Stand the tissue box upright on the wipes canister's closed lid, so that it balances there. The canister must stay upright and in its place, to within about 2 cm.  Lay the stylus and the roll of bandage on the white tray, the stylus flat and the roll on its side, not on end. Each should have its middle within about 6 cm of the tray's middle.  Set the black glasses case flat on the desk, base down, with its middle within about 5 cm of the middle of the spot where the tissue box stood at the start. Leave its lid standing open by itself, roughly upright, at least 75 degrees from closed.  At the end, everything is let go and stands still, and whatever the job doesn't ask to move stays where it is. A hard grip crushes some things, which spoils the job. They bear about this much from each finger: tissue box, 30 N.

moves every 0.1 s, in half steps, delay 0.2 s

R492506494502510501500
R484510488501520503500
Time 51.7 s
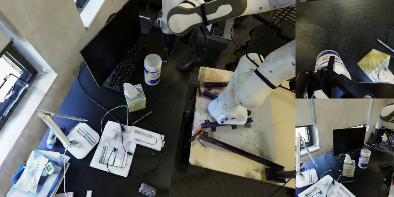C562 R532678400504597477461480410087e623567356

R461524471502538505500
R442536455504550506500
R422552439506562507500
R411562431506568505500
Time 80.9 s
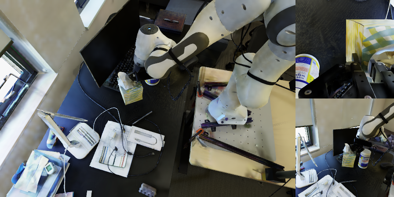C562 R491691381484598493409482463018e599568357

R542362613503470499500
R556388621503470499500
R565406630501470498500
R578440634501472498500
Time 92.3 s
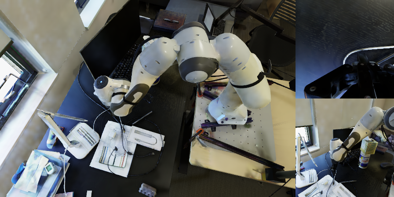C562 R453748355502600500515500401000e542607353

R539508501498508504500
R548502501498508504500
R553494501498508504500
R557488500499510502500
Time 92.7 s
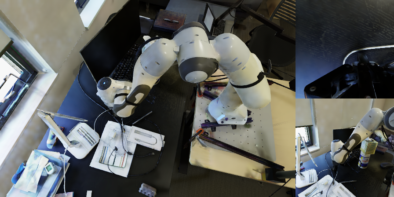C562 R457751355501600500514500401000e543606353

R559488501499510502500
R560488499499510502500
R555488500499508502500
R552488498498508504500
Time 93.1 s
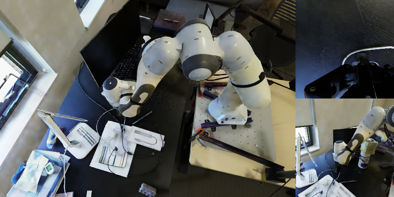C562 R464751356501600501511501401000e545603353

R537488497498508504500
R524488496498506504500
R509488495497506501500
R496486494
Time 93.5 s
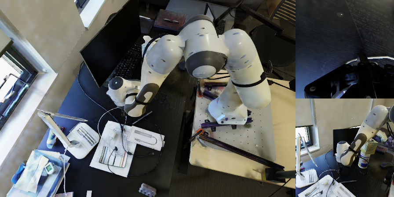C562 R469751356501600501509501400000e547600353

R494488495
R495488496
R496490494
R498492495
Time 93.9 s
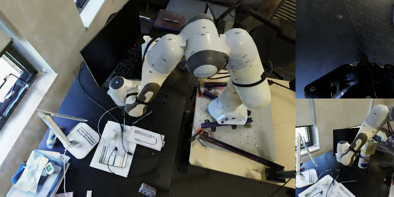C562 R469750356501600501509500400000e547599353

R498492495
R498492495
R498494495
R500494496
R502498496
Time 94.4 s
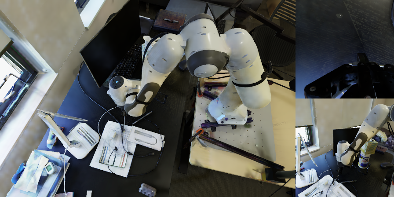C562 R469749356500600500508500400000e548599353

R502500496
hold
hold
hold
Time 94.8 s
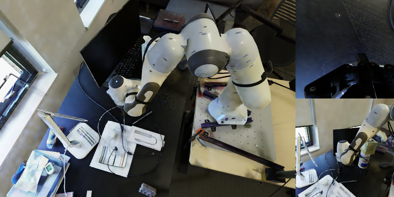C562 R469749356501600500507500400000e548598353

hold
R502478501
R504458500
R523426498500488500500
R546402495500478500500
R591398490501462498500
R630402486502448496500
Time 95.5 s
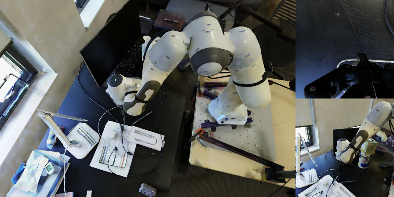C562 R469742355501600499509499400000e552594353

R654422486502442496500
R663438488504440497500
R647460494504446497540
R623478498503452499540
